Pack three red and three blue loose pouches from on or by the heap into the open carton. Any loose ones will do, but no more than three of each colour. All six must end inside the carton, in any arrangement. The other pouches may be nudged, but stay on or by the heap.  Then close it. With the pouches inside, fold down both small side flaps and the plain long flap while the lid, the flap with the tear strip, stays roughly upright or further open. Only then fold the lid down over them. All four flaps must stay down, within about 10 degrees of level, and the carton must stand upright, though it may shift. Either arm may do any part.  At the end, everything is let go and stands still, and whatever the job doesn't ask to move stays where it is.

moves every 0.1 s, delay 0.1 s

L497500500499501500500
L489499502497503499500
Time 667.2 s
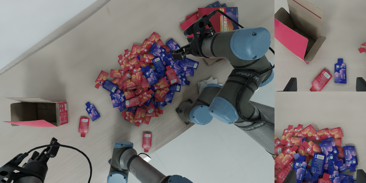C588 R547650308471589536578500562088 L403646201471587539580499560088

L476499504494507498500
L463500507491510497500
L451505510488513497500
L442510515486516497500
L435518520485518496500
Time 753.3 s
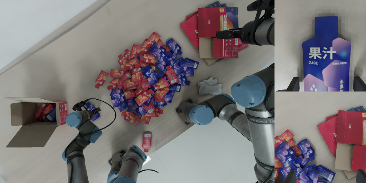C588 R596641320493589545599500514087 L420750222500600500585500553077

L500502500500500500495
L500500500500500500490
L500499500500500500495
L500499500500500500490
L500498500500500500495
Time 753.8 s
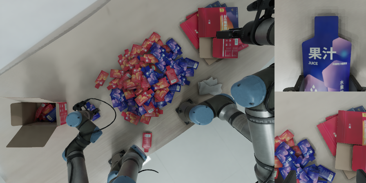C588 R596641320493589545599500514087 L420750222500600500585500553066

L500498500500500500489
L500498500500500500494
L499497501500500500489
L499496501500500500489
L499491500500500500479
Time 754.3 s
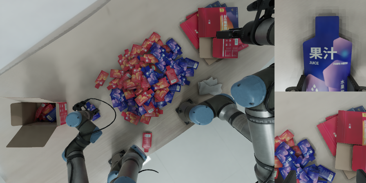C588 R596641320493589545599500514087 L420749222501600500585499553062

L500487500500500500479
L500483500500500500464
L500483501500500500464
L500489501500500501464
L500495501
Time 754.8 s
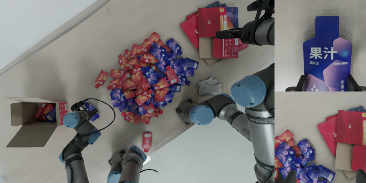C588 R596641320493589545599500514087 L420743222501600500585499553062

hold
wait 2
L498498499500501500490
L493490499500505500490
L485478499500511499490
L478465499501516500490
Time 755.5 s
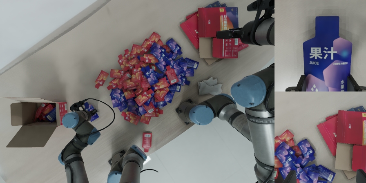C588 R596641320493589545599500514087 L418740221500600500587500548062

L474456496501520500490
L474450493501522500490
L474446490500524500490
L477445488500524500490
L481448487500523500490
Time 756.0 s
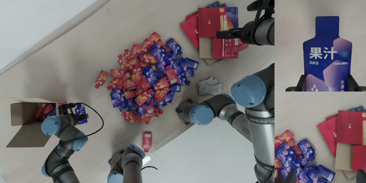C588 R596641320493589545599500514087 L407718218501600500599499516062

L486454487501519500490
L490463488501515500490
L494476492501509500490
L497489497500504500490
L499497500
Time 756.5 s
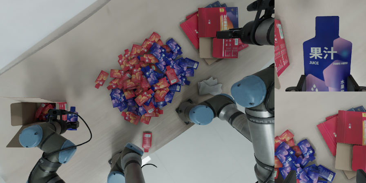C588 R596641320493589545599500514087 L403703214501600501600499495062

hold
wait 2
L498499501500502500490
L491497502500505500490
L482494505500510500490
L471491508500514500490
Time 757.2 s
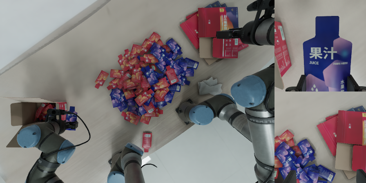C588 R596641320493589545599500514087 L400702214501600501599499489062

L463489510500519500490
L455488511500522500490
L450488511500525500490
L447489511500526500490
L445490510500527500490
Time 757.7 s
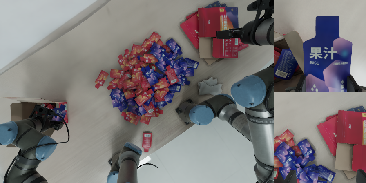C588 R596641320493589545599500514087 L380696219501600501590500456062

L445492508500527500490
L447493507500526500490
L451496505500524500490
L456497504500521501490
L463499502500518501490
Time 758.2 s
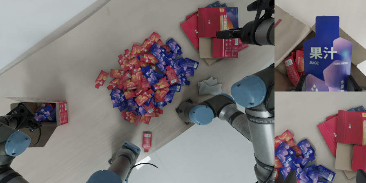C588 R596641320493589545599500514087 L357693222501600500566500425062

L472499501500514500490
L482500500499508500490
L492501500500503500490
L498501500
hold
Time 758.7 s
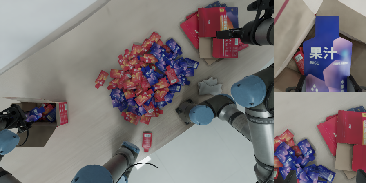C588 R596641320493589545599500514087 L349693222500600500556500417062

hold
hold
L497511501
L492539504
L488573506
L490595505
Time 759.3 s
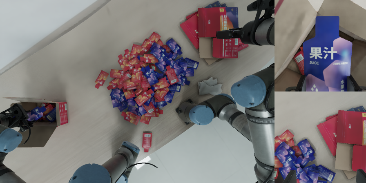C588 R596641320493589545599500514087 L347705223500600500556501417062

L495591502
L500566500
L501532500
L501509500
hold
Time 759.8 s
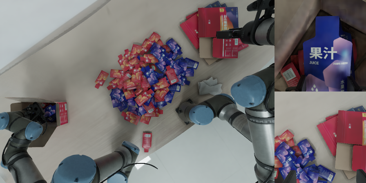C588 R596641320493589545599500514087 L346730224500600500556500417062

hold
hold
L500501500499500499514
L500501500499500499511
L500500500500500500511
L500500500500500500505
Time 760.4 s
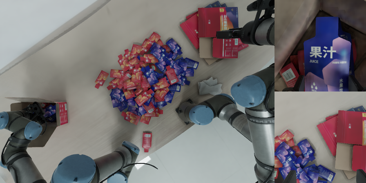C588 R596641320493589545599500514087 L346730224501600500556499417073

hold
hold
hold
hold
L493494501
L476478501
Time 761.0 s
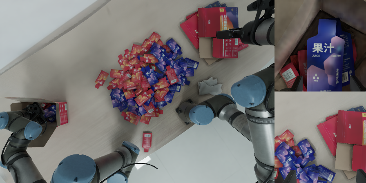C588 R596641320493589545599500514087 L345730224501600500556499417073

L455455500
L442438497
L442431494
L453437491
L470456492
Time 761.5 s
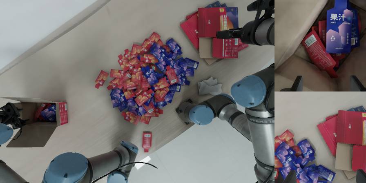C588 R596641320493589545599500514087 L323704223501600500556499417073

L487480496
L497495499
hold
hold
hold
L494500500501507499487
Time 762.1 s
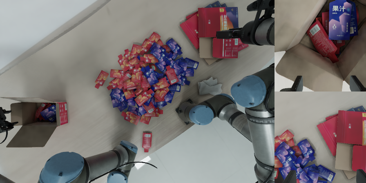C588 R596641320493589545599500514087 L320699221501600499556499417073

L488501500501513497487
L483502500502518495475
L484502500501517495486
L484502500502517495475
L484502500501517495487
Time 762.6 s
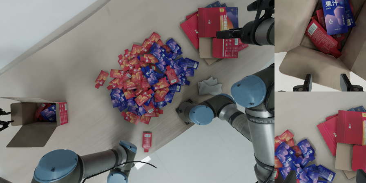C588 R596641320493589545599500514087 L314700221507600501535498406046

L484502500502518495474
L484502500501518495485
L484503500502518495474
L484503500501518495486
L489508500501515496482
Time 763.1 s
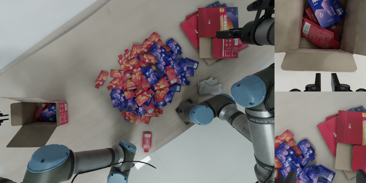C588 R596641320493589545599500514087 L306701221515599500507499400006

L493511501501510497494
L499515500501505498495
L502515500
L507514500
L509510501
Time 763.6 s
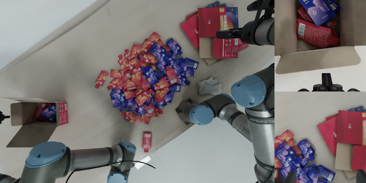C588 R596641320493589545599500514087 L306707221518598500497500400001

L512502502
L514498502
L516495502500500501500
L516496502500500502500
L516498502500500505500
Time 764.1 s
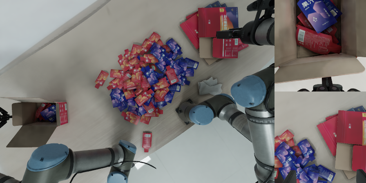C588 R596641320493589545599500514087 L312708222517598500497500400001

L516499502500500508500
L516500502500500510500
L515501502500500510500
L515503501500500509500
L515505502500500508500
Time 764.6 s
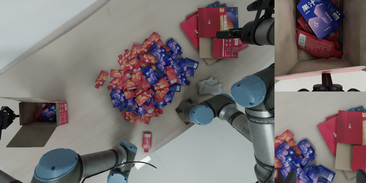C588 R596641320493589545599500514087 L319709223504600500497500400001

L513507502500500505500
L512508502
L507505501
L507505501
L506506501
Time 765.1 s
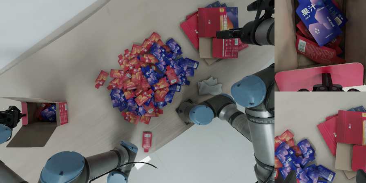C588 R596641320493589545599500514087 L323712223500600500497500400001

L507507500
L504505500
L502505500
L501503501
hold
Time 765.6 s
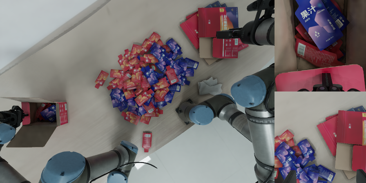C588 R596641320493589545599500514087 L325715223500600500497500400001

L500494501
L500488500
L500483500
L500481500
L499482500
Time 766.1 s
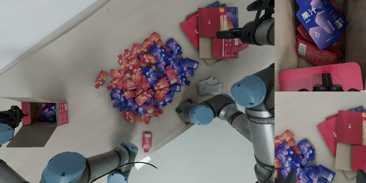C588 R596641320493589545599500514087 L325711223500600500497500400001

L499482500
L500488500
L500493500
L500497500
L500498500
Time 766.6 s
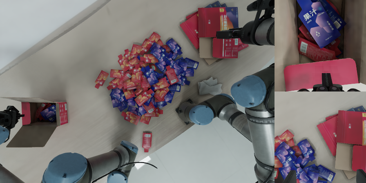C588 R596641320493589545599500514087 L325707223500600500497500400001

L500498500
L500498500
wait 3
L504499502
L515497505499500503500
L531496509498500507500
L547494512498501511500
L561494512498501514500
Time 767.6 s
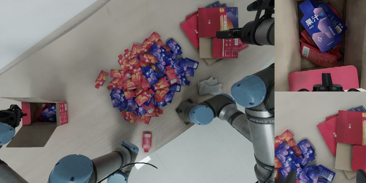C588 R596641320493589545599500514087 L334705226493600498497498400001

L571494510499501515500
L578496504499500517500
L579497498501500517500
L578499492502500517500
L572501488503500515500
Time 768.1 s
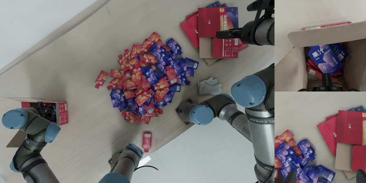C588 R596641320493589545599500514087 L368703227467594498497497400001

L562503486503500513500
L547504487503500510500
L529503491502500506500
L513502495
L503501498
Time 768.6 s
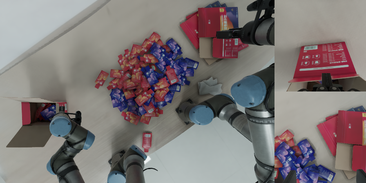C588 R596641320493589545599500514087 L388704223454589501497500400001

hold
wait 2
L499507500
L498512500
L495516500
L493515499
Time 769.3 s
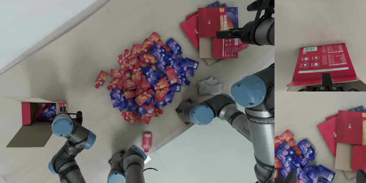C588 R596641320493589545599500514087 L387707222454589501497500400001

L491515499
L491514499
L489509499
L488503499
L486497499
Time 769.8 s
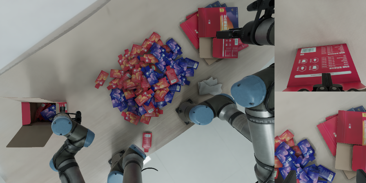C588 R596641320493589545599500514087 L382711222454589501498500400001

L486494500
L486493499
L486493499
L486494499500500496500
L486496499500500493500
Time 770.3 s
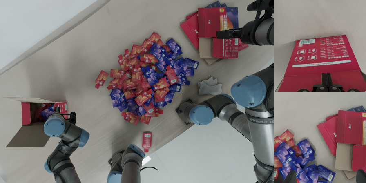C588 R596641320493589545599500514087 L376708221455589501497500400001

L486498499499500486500
L486501499499500481500
L485501499499500477500
L486503499500500477500
L486504499500500481500
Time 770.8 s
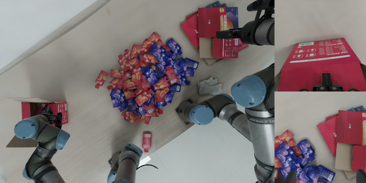C588 R596641320493589545599500514087 L370708221482598500497500400001

L487506500500500485500
L488509499500500492500
L488511499500500496500
L493508499
L493508500
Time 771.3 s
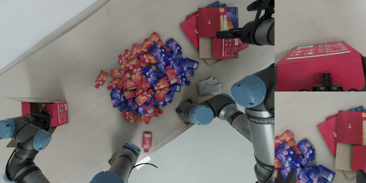C588 R596641320493589545599500514087 L365712220495600500498500400001

L493508500
L493508500
L496507500
L499507501
L499506500
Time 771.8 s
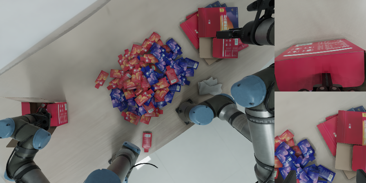C588 R596641320493589545599500514087 L362714220495600500498500400001

L500503500
L500495500
L501489500
L500484501
L500483501
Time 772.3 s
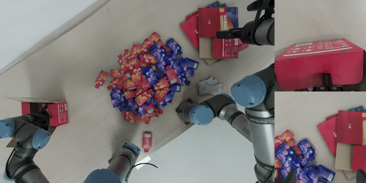C588 R596641320493589545599500514087 L363712220495600500498500400001

L500483501
L500482500
L500488501
L500494501
hold
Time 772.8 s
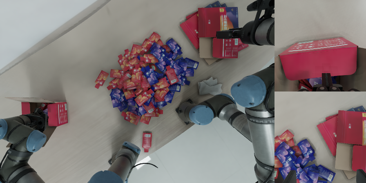C588 R596641320493589545599500514087 L362707220495600500498500400001

hold
L498497495501500500500
L491488480505499500500
L483476459510498500500
L478465441515498502500
L478458430518498505500
L481454426519498508500
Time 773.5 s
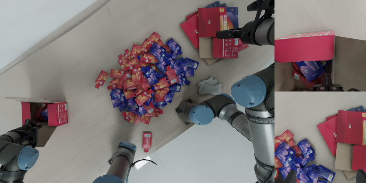C588 R596641320493589545599500514087 L355695202493598517499517401001

L485454428517497511500
L490458436514498512500
L494467449511498512500
L497479468507499508500
L499491486503499504500
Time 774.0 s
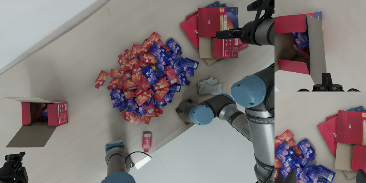C588 R596641320493589545599500514087 L351678176476590537498537407001

L499498497
hold
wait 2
L500507499
L500513499
L500518499
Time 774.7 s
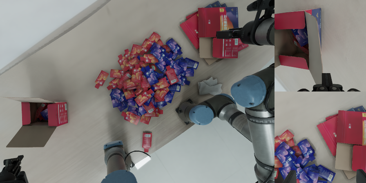C588 R596641320493589545599500514087 L350679175475589537498538407001

L500517500
L500517500
L500517500
L500517500
L500517501
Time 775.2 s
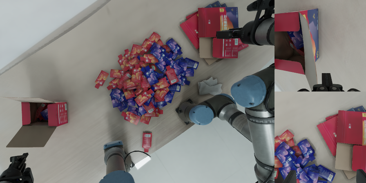C588 R596641320493589545599500514087 L350687175475589537498538407001

L501517503
L501517505
L501516507
L500515508
L500509511
